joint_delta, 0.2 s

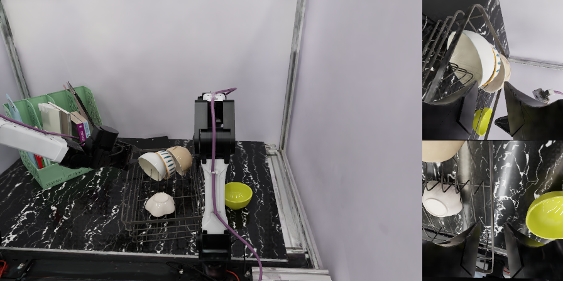R joints 2 102 87 -66 -13 -5, 330 -255 141, 15 22 -96, 17 -97 -20, 35. L joints -51 96 55 10 -36 -98, 356 -17 170, 90 -17 -40, 35 -27 90, 39. Camera -547 -319 732, 87 4 -48, 4 -100 0

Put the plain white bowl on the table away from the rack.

R517524435590502523501 L492574553513433488499
